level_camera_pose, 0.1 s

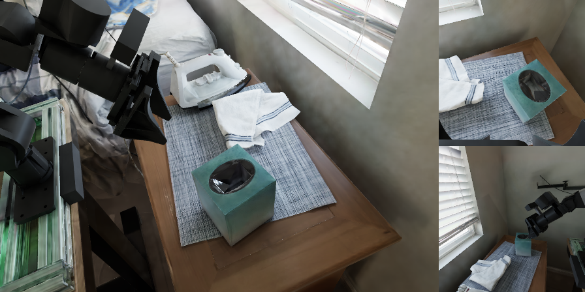R -145 339 358, 74 67 -2, -2 -1 -100, 57. Camera 551, -10 74 66, 99 13 0
R464585339574567498498499400057

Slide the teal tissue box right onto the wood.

R463589336574567493491500400051
